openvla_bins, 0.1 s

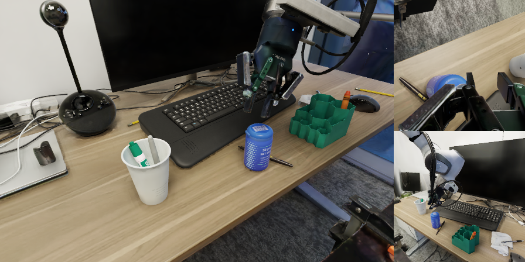R 116 -42 454, -28 96 5, -92 -26 -29, 36. Camera 368, -4 -84 -54

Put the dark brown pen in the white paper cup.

136 129 129 141 121 126 101
